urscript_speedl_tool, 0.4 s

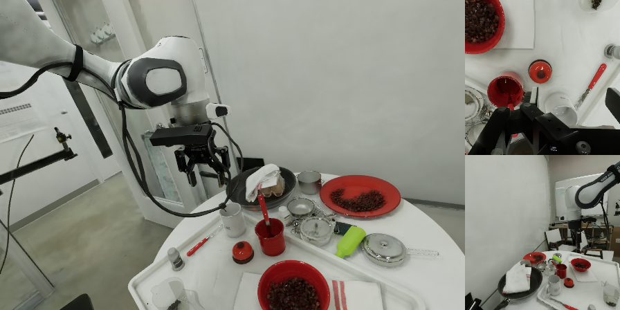R -135 277 514, -9 99 -4, -95 -8 29, 71. Camera 578, -9 38 92, 97 24 0

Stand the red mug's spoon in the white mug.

speedl(in_tool([-0.077, -0.056, 0.068, 0.04, -0.03, -0.21]), a=5)
rq_move(64)
